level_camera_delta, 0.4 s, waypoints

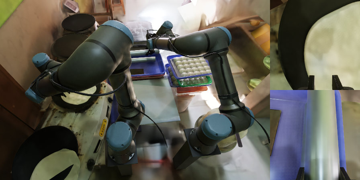R 101 875 1085, -48 87 9, -13 -16 98, 48. L -448 804 582, 2 100 7, 56 -7 82, 28. Camera 1013, 0 80 61, 100 0 0

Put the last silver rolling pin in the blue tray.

R485527423493503499459 L500500500500500500499
